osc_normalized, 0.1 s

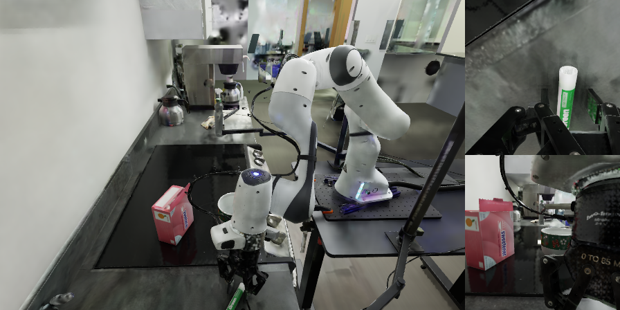R 509 446 13, 12 21 -97, -86 51 1, 41. Camera 533 835 670, -2 -86 -50, -100 2 0

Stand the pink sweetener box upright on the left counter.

[0.000, -0.003, 0.012, 0.000, 0.000, 0.000, 0.02]
